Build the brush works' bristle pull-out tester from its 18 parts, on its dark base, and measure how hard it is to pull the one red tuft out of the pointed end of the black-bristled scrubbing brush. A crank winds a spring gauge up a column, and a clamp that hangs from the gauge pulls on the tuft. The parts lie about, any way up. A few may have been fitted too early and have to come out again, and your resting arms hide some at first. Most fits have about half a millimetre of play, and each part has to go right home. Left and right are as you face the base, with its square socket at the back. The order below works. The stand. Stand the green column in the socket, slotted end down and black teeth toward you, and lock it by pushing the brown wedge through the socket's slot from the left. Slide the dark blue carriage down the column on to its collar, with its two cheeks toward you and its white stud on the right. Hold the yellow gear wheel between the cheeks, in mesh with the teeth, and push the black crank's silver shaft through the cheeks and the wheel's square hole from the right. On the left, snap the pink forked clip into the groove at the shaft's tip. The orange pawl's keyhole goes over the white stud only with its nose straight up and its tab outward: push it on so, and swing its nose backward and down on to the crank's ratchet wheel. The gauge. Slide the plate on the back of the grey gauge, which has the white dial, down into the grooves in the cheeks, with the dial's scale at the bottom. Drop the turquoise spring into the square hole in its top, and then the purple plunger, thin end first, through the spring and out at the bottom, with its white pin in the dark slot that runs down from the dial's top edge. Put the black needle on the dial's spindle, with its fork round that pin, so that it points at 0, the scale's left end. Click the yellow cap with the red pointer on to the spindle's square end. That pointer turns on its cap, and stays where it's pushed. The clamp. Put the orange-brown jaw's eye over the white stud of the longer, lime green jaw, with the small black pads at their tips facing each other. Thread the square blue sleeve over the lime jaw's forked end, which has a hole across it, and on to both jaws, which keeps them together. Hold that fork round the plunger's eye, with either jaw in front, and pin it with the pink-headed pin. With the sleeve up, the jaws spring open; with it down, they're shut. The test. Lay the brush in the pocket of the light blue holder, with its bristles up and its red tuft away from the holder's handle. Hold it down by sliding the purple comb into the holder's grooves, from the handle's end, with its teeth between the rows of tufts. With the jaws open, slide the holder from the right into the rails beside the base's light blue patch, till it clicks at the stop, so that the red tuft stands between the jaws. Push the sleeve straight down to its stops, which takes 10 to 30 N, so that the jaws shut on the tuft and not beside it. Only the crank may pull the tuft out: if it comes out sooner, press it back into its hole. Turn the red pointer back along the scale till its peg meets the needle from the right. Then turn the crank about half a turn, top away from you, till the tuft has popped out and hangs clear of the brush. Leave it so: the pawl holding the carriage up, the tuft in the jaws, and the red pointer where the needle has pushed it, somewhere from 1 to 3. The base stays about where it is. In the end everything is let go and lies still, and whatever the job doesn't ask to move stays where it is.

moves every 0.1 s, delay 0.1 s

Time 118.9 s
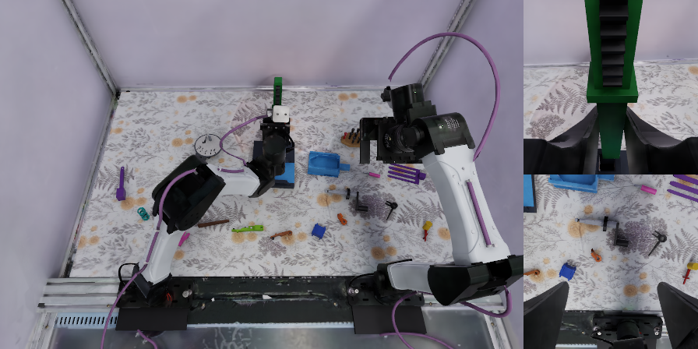C559 R570671369498583555600500503087 L510694421505494600600500495022

L500503500
L500503499
L500503500
L500503500
L500503500
L500503499
L500503499
L500503500
L500502500
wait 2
L499504500
L498507500
L498510500
L498510500
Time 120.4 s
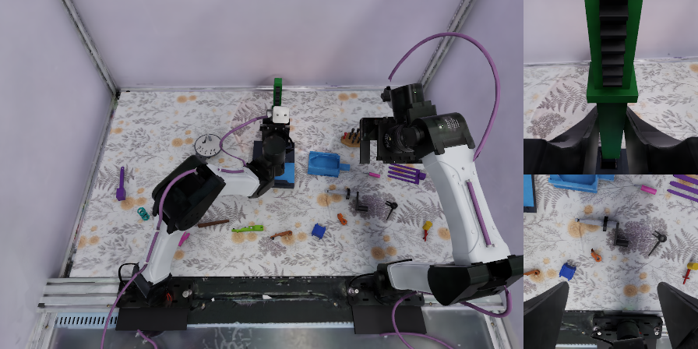C559 R570671369498583555600500503087 L509695420505495600600501495022

L500507500
L500506501
L501505501
L500506501
L500506501
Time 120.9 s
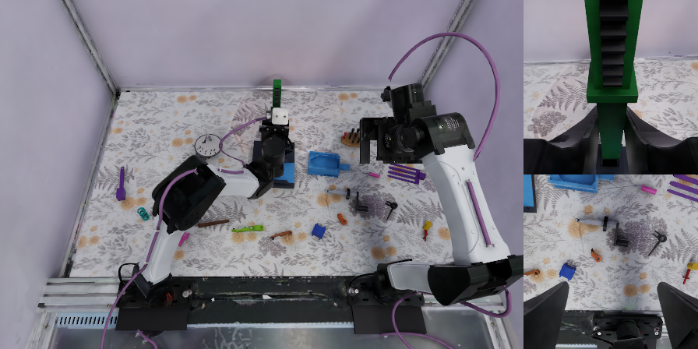C559 R570671369498583555600500503087 L509696420505495600600501495022

L500506501
L500506501
L500507501
L500508501
L500509501
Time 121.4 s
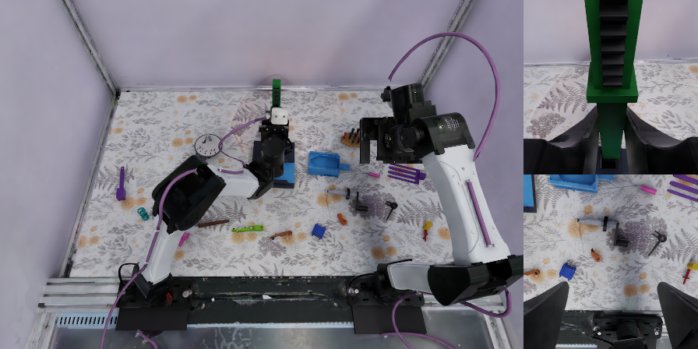C559 R570671369498583555600500503087 L509695420505493600600500495022

L500508501
L500505501
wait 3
L500502501
L501503501
L501505501
L501506501
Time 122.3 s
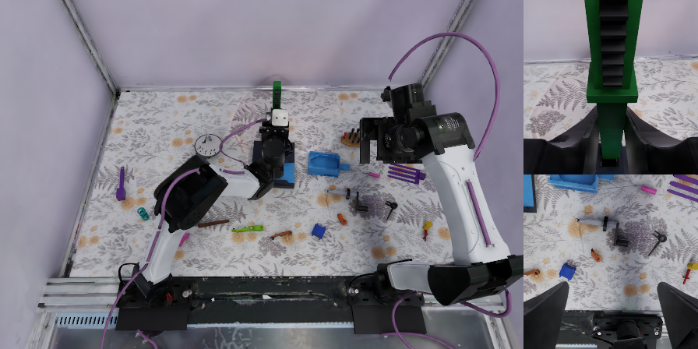C559 R570671369498583555600500503087 L509697420505494600600501495022

L500509501
L500511501
L500512501
L500515500
L500518500
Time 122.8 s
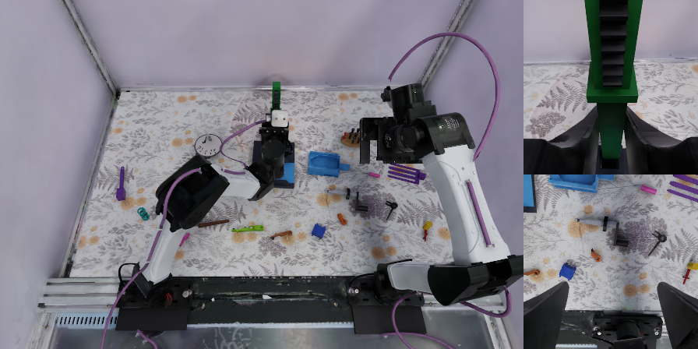C559 R570671369498583555600500503087 L509697421504492600600500496022

L500519500
L500522500497502501490
L501525500497502502490
L501525500496502502490
L502529500496502503490
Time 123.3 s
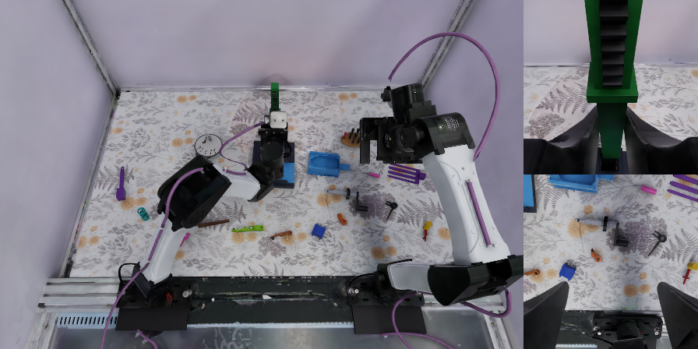C559 R570671369498583555600500503087 L508697421503489599600498496022

L502531499495502503490
L502532499494502504490
L502535499493502505490
L502539499492502506490
L502539499492502506490
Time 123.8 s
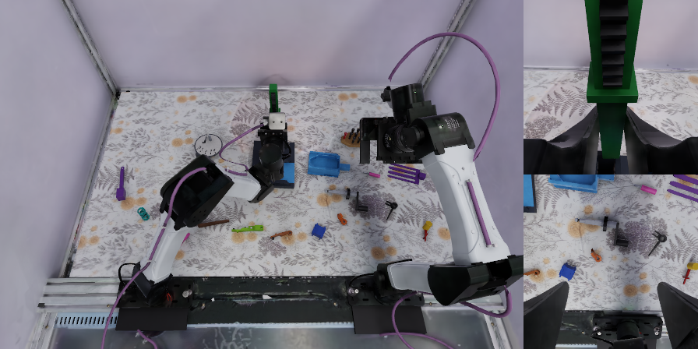C559 R570671369498583555600500503087 L508697421503486599600495496022

L500500500500500500490
L500500500500500500490
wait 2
L499499500502500498490
L499497500505500496490
L500497500499500501490
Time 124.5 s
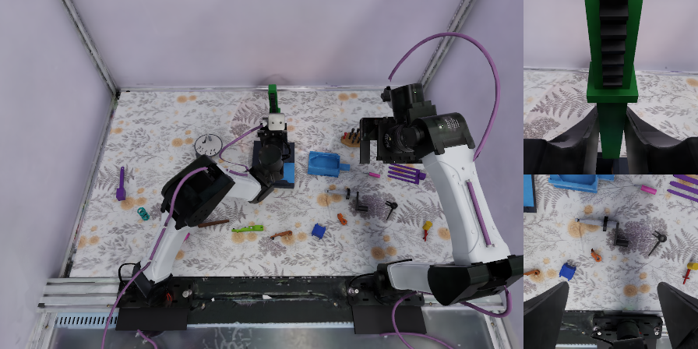C559 R570671369498583555600500503087 L508697421503485599600493496022

L502496499492501506490
L501497499491501508490
L501498499492501507490
L501500500495500505490
L501501500496500503490
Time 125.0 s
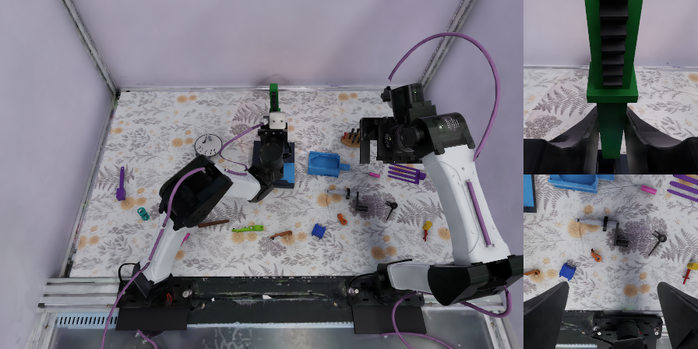C559 R570671369498583555600500503087 L509697421504488599600496496022

L501501500497500503490
L502501500497500503490
L501501500497500503490
L501501500497500503490
L501501500497500503490
L501501500497500503490
L501501500497500503490
L501501500497500502490
L501501499497500502490
hold
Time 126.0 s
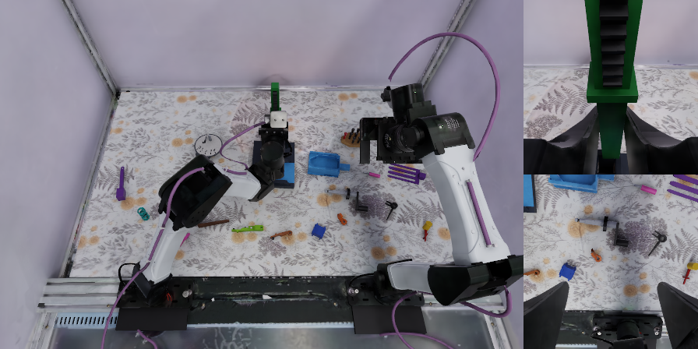C559 R570671369498583555600500503087 L509697421504490599600497496022

hold
hold
hold
L501498500497501503490
L501495499493501505490
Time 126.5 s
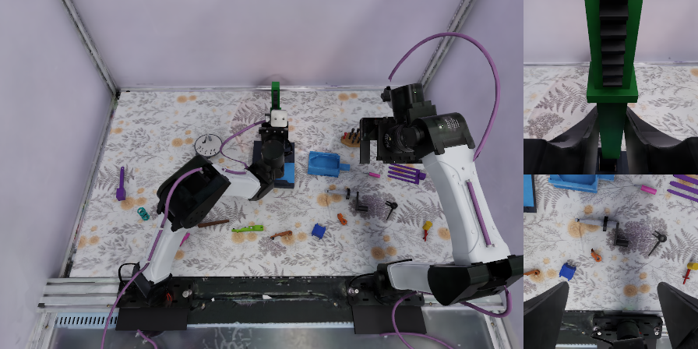C559 R570671369498583555600500503087 L509697421504491600600498496022

L501495499493501505490
L501495499496501503490
L501495500
L502495501
L502495500
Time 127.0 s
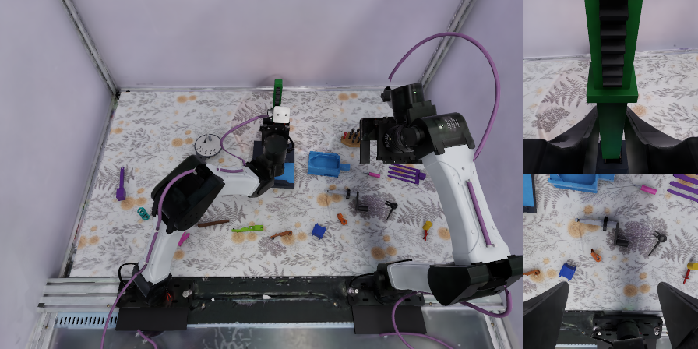C559 R570671369498583555600500503087 L509697421504499600600504496022

L502495500
L502495500
L502495500
L502495500
L502495501
L502495501
L501495501
L502495500
L502495500
L501495500
L500495501
L500495501
L500495501
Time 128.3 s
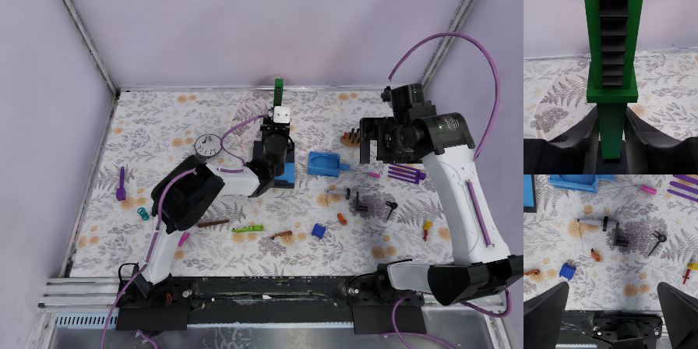C559 R570671369498583555600500503087 L509697421505499600600504495022

L500495500
L500496500
L500496500
L499496501
L499496501
L499496501
L500497500
L500497500
L500497500
L500497500
L500497500
L500495500502499498490
L500493501503499497490
L499494501503499497490
L498496501502499498490
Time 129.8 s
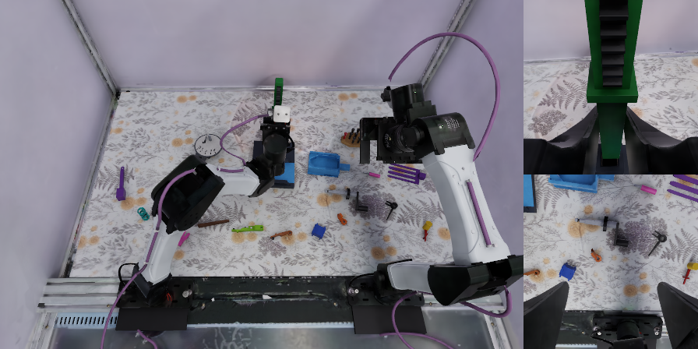C559 R570671369498583555600500503087 L509695421506497600600502494022

hold
L498501500
L498502500
L498503500
L498502500
L498503500
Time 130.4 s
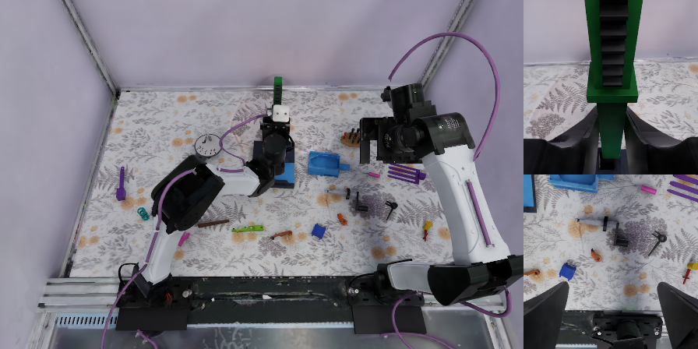C559 R570671369498583555600500503087 L510694421506495600600500494022

L499503500
L499503500
L499503500
L500503500
L500503500
L500503499
L500503500
L500503500
L500503500
L500503500
L500503499
L500503500
L500503500
L500503500
L500503499
L500503500
L500502500
L499502500
L500502500
L500502500
L500502500
L499505499
L499508499
L498511499
L498513499
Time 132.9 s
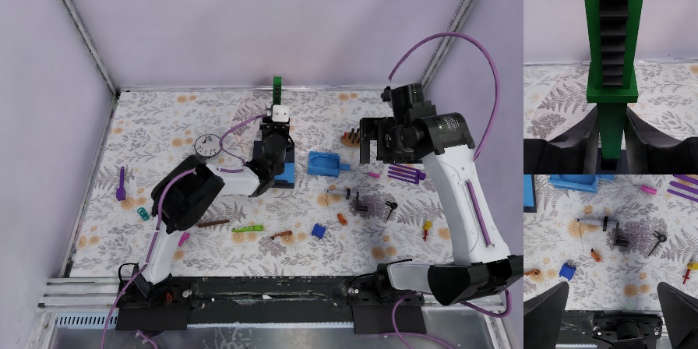C559 R570671369498583555600500503087 L509694421505495600600500495022

L499512499
L499512500
L499511500
L499512500
L499513500
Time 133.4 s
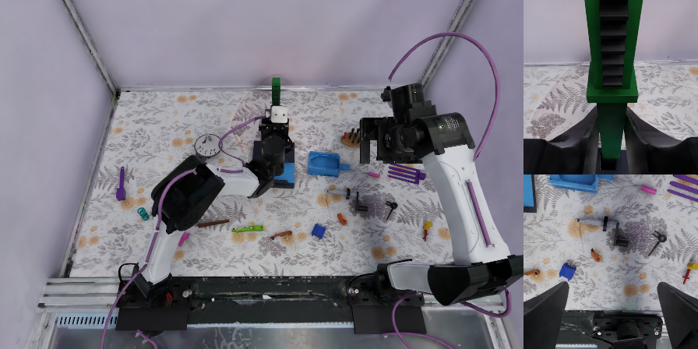C559 R570671369498583555600500503087 L509694421505494600600499495022

L500513500
L500512500
L500508500
L500502500
hold
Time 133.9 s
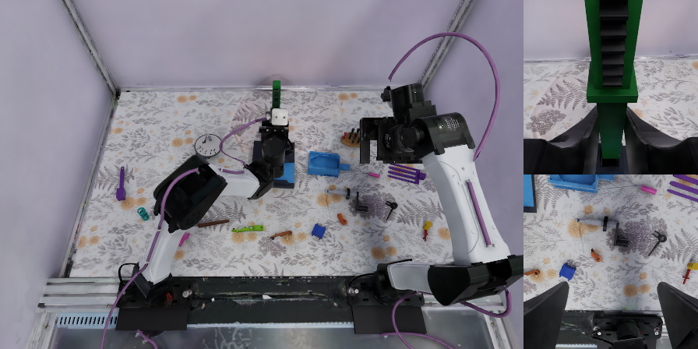C559 R570671369498583555600500503087 L509697421505495600600500495022

hold
L499502501
L499504501
L499505501
L499506501
L499510501
L500512501
L500513501
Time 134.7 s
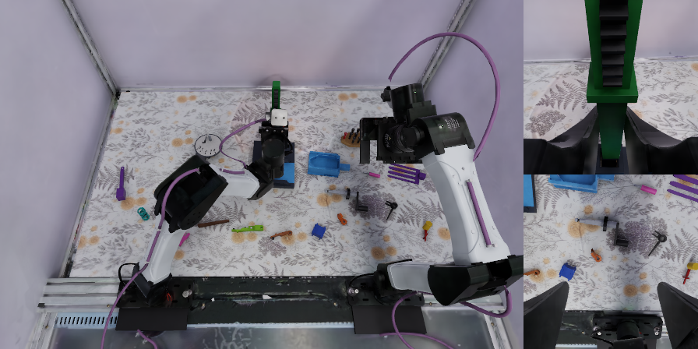C559 R570671369498583555600500503087 L509697421505494600600500495022

L500516500
L500519500
L500520500497500502490
L500523500497501502490
L501526500496501503490
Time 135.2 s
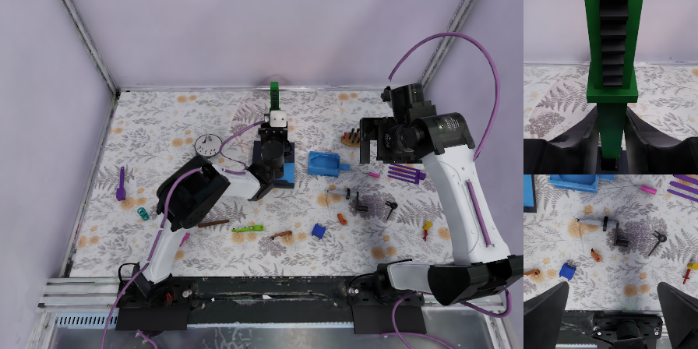C559 R570671369498583555600500503087 L508697421503491600600498497022

L501526499496501503490
L501529500495501504490
L501533500494501505490
L501533499493501506490
L501536499493501506490
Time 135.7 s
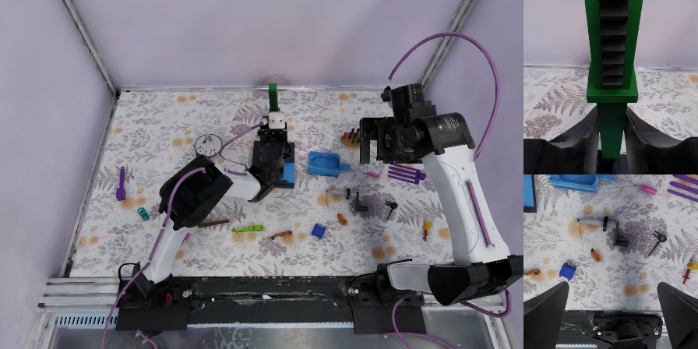C559 R570671369498583555600500503087 L508697421502488599600494497022

L501540499492501507490
L501540499492501508490
L501543499491501508490
L500546499490501509490
L501547499490501510490
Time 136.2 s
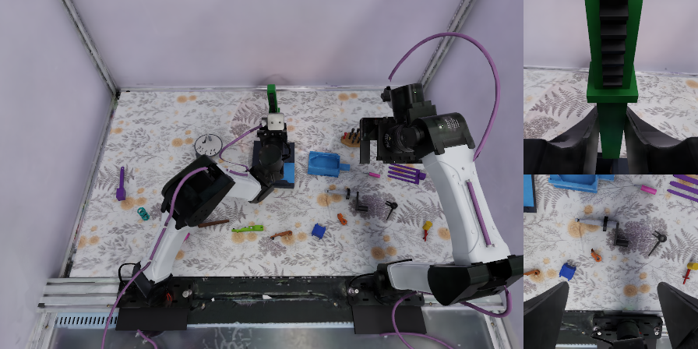C559 R570671369498583555600500503087 L508697421502485599600492497022

L500500500500500500490
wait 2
L500502500
L500500500502500497490
L499497500505499494490
L500497500502500498490
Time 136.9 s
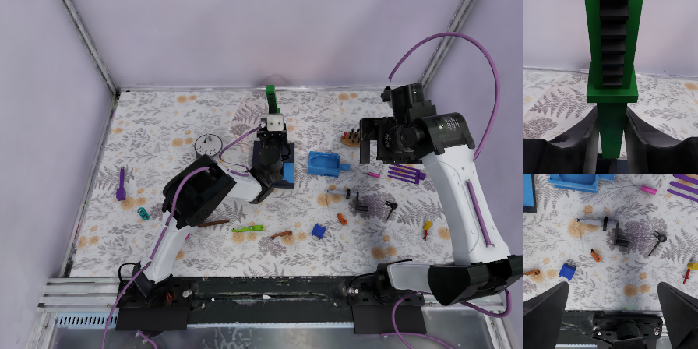C559 R570671369498583555600500503087 L508697421502484599599490497022

L501497500498501502490
L503498499493502507490
L503498499490503510490
L503498499490503510490
L502499499492502507490
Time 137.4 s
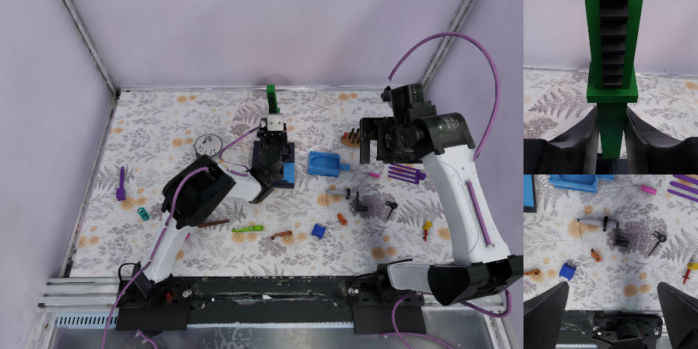C559 R570671369498583555600500503087 L508697421502486599600492496022

L502501499495502504490
L502503500497501503490
L502503500497501502490
L502502500497501502490
L502502500497501502490
L502502500497501502490
L502502500497501502490
L502502500497501502490
L502502500497501502490
L502502500497501502490
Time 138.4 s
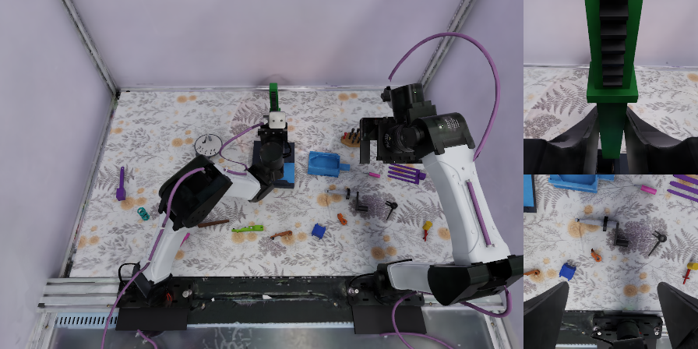C559 R570671369498583555600500503087 L509697421503489599600495496022

L501502500498501502490
L501502500
L501502500
L500502500
hold
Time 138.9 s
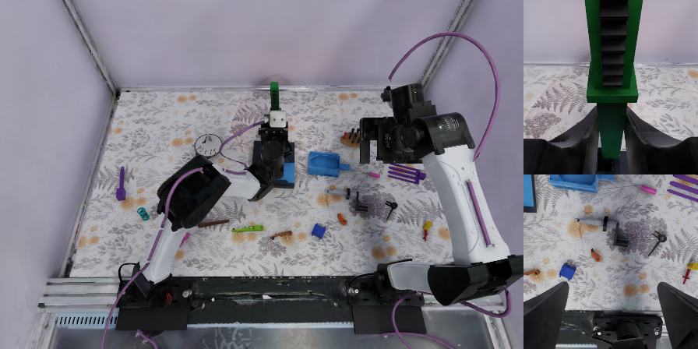C559 R570671369498583555600500503087 L509697421504491599600496495022

hold
hold
hold
hold
hold
L500502500
L500502500
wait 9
L499498500
L498494500501499500490
L498494500
L498495500
L498495500
L498495500
L498495500
L498495500
L498495500
L498495500
L498495500
L498495500
L498495500
L498495500
L499495500
L499495500
L499495500
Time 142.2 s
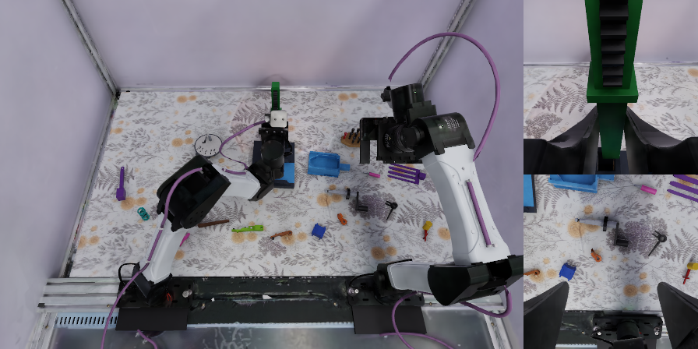C559 R570671369498583555600500503087 L509697421505491599600497495022

L500496500
L500496500
L500496500
L500496500
L500496500
L500496500
L500496500
L500496500
L500496500
L500496500
L500496500
L500496500
L500496500
L501496500
L501496500
L502494500498501501490
L502491500496501503490
L502492500496501503490
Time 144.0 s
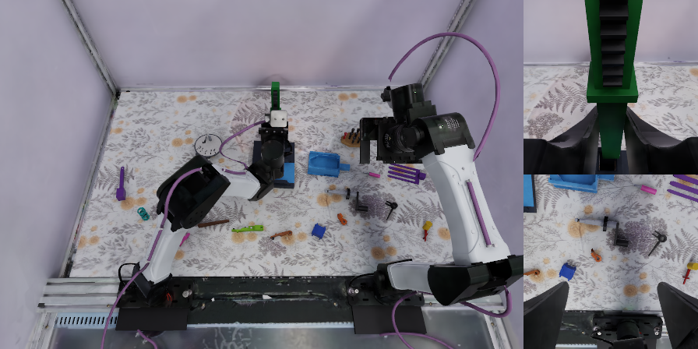C559 R570671369498583555600500503087 L509697421504492600600499496022

L503492500497501502490
L504496501
L505499502
L505498502
L505496502
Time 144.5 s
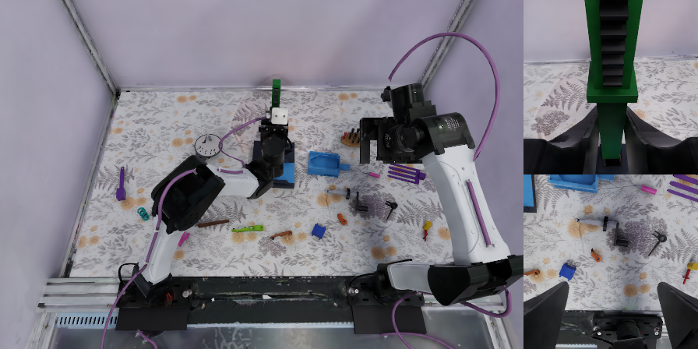C559 R570671369498583555600500503087 L508696420504495600600502496022

L505495502
L504496502
L503498501
hold
hold
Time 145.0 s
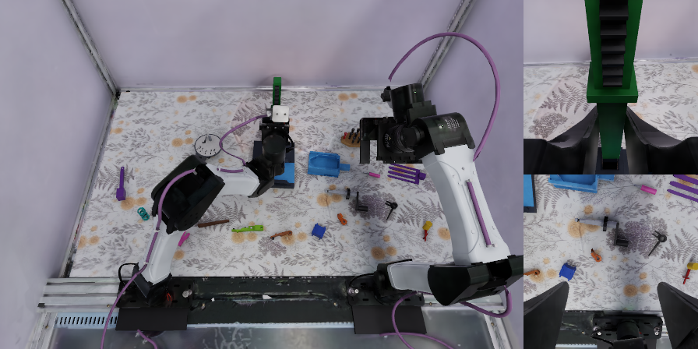C559 R570671369498583555600500503087 L509694421504495600600501496022

hold
L501504500
L501507500
L500510500501500499490
L500511500
L500510500
L500512500
L500513500
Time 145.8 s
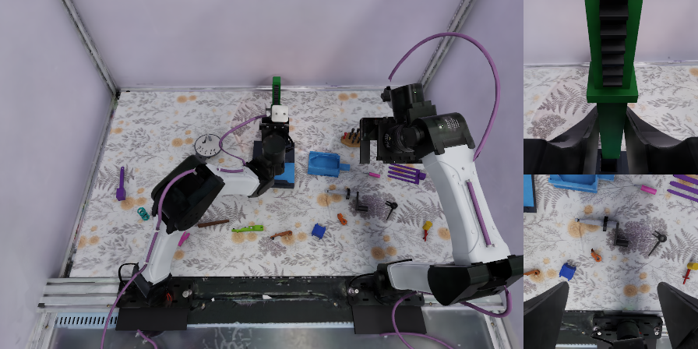C559 R570671369498583555600500503087 L509694421504494600600499496022

L500514499
L500514499
L500515499
L499516500
L499514499498500503490
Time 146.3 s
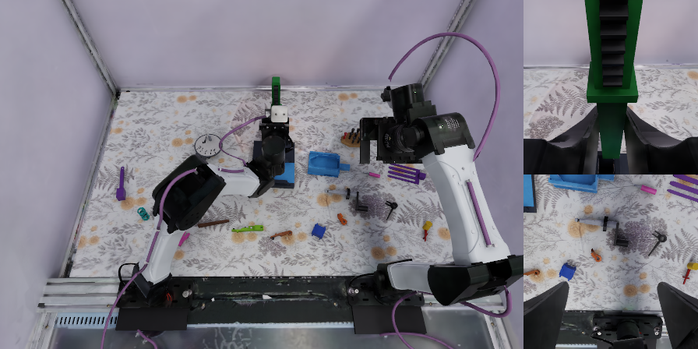C559 R570671369498583555600500503087 L509694421504493600600498496022

L498509499
L499503499
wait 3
L499500497
L498500495500500500490
L498500495
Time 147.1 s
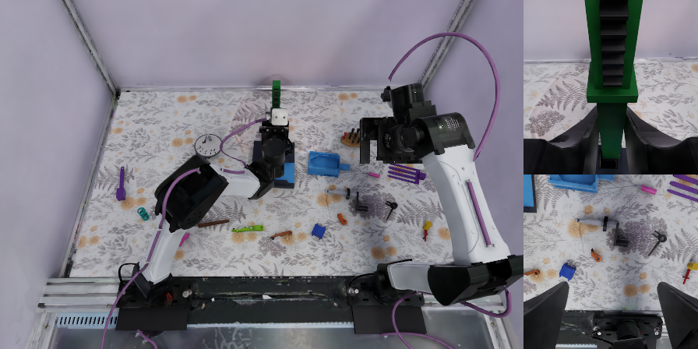C559 R570671369498583555600500503087 L509697421504494600600499496022

L497500497
L497500498
L498500498
L498501499
L498503499
L498504499
L498505499
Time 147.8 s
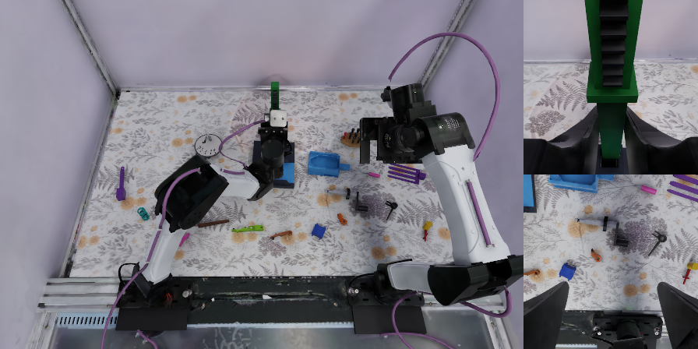C559 R570671369498583555600500503087 L508697420504493600600498496022

L499508500
L500510501
L500512502
L500515502
L501517502499500502490
L501518502
L501521502498501503490
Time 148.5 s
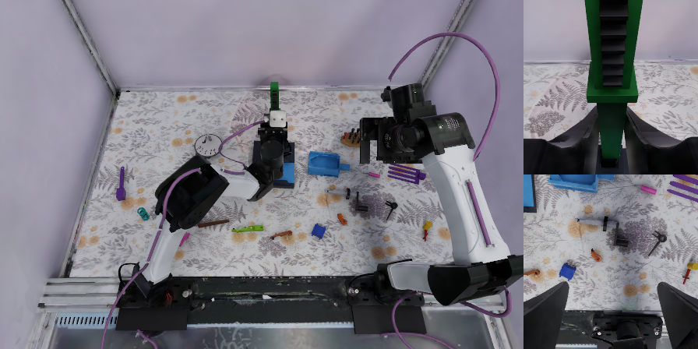C559 R570671369498583555600500503087 L508697420504492600600498496022

L502524502497501503490
L502524501497501504490
L503527501496501504490
L503530501496501504490
L503531501496501504490
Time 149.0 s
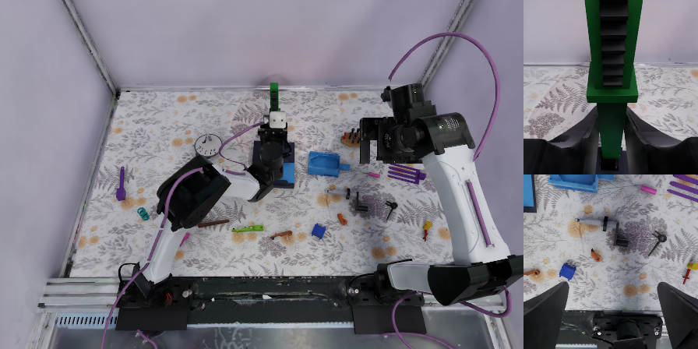C559 R570671369498583555600500503087 L508697420504490599600497496022

L503534501495502505490
L503537501494502505490
L503538501494502506490
L503541500493502506490
L503544500493502507490
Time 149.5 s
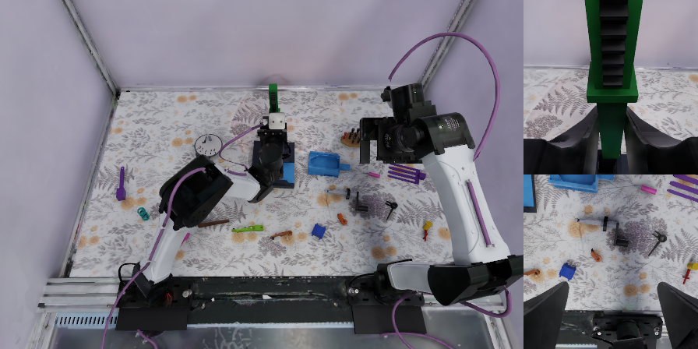C559 R570671369498583555600500503087 L508697421503487599600495496022

L500500500500500500490
hold
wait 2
L499500500502500499490
L499497500504499496490
L501497500499500501490
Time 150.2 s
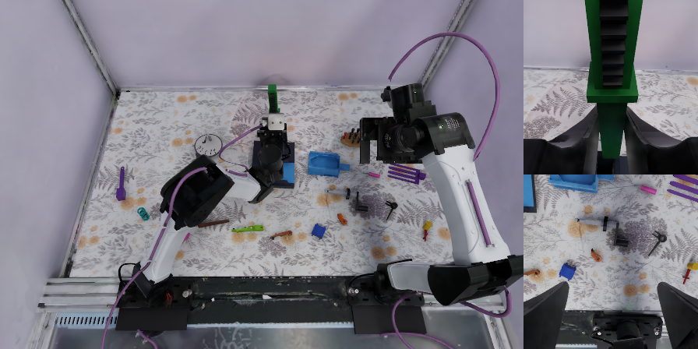C559 R570671369498583555600500503087 L508697421503486599600494496022

L503497500493501506490
L502497500493501506490
L502497501494501505490
L503499501496500503490
L503501502
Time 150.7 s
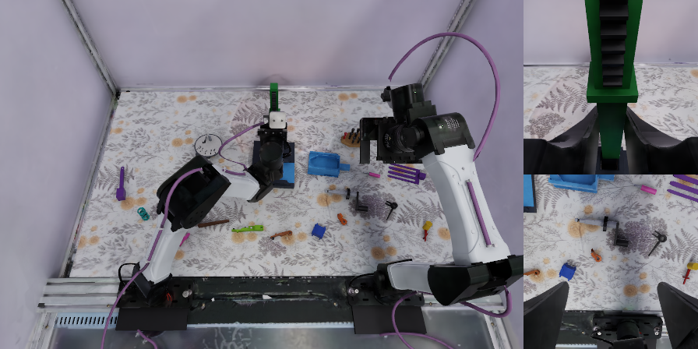C559 R570671369498583555600500503087 L508697420504490599600498496022

L503501502
L502501502
L502501502
L502501502
L502501502
L502501502
L502501502
hold
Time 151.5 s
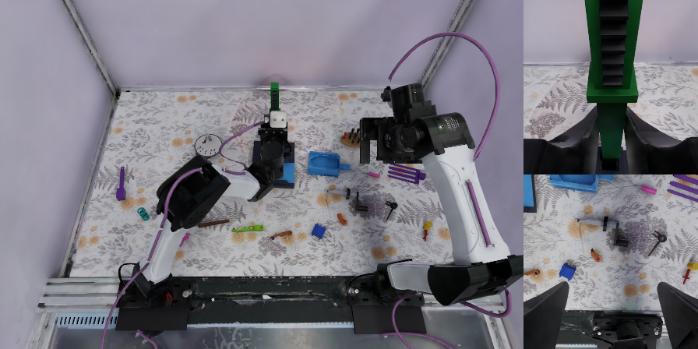C559 R570671369498583555600500503087 L508697421504491600600499496022

hold
hold
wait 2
L500498499
L501495499
L501495499
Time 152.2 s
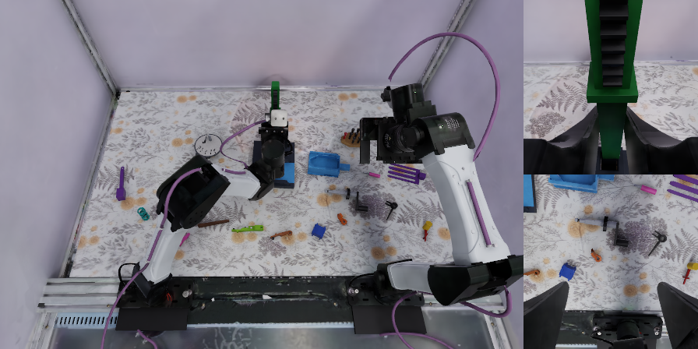C559 R570671369498583555600500503087 L508697421503492600600499497022

L501495499
L501495499
L501495499
L501495499
L501495499
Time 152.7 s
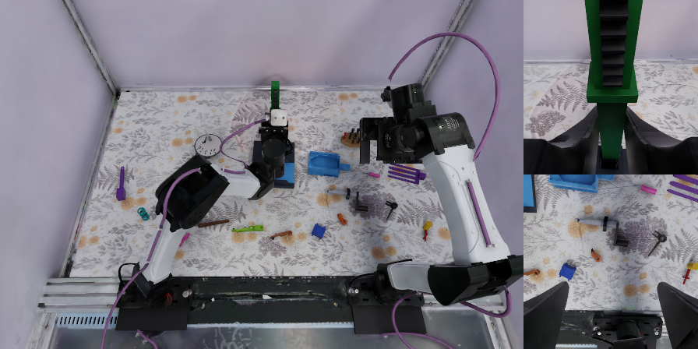C559 R570671369498583555600500503087 L508697421503493600600499497022

L501495499
L500495499
L500495499
L500495499
L500495499
L500496500
L500496500
L500496500
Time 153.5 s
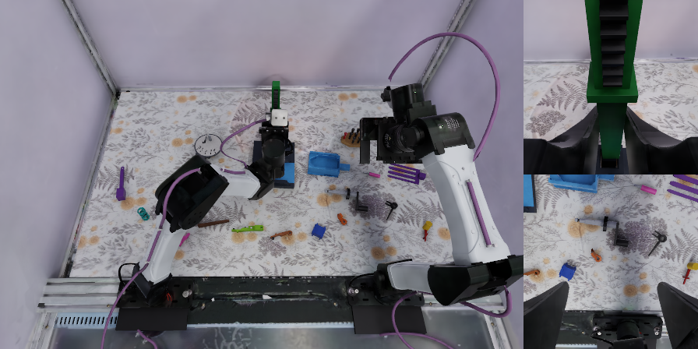C559 R570671369498583555600500503087 L509697421504494600600500496022

L500496500
L500496500
L500496500
L500496500
L500496500
L500496500
L500496500
L500496500
L500496500
L500496500
L500498500
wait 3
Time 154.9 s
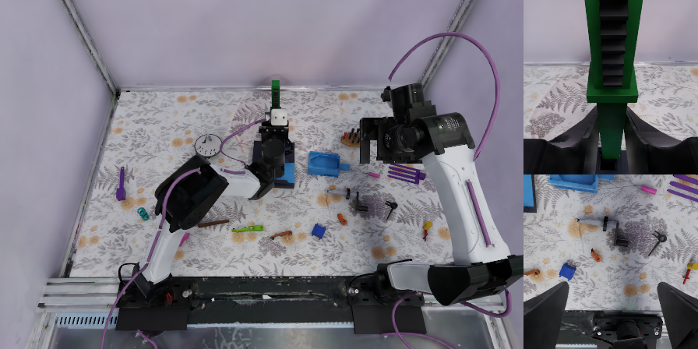C559 R570671369498583555600500503087 L509696421503492600600498496022

hold
L500501500498501502490
L501500500496501504490
L501501500496501504490
L500502501497501503490
L500503501498500503490
L501505502498500502490
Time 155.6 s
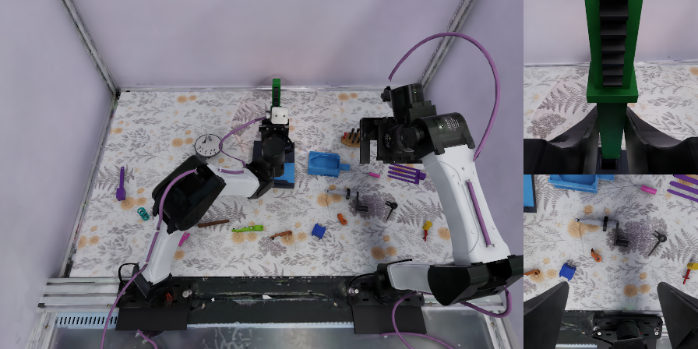C559 R570671369498583555600500503087 L509694420505493600600500495022

L500505502498500502490
L500504502
L500502502
hold
hold
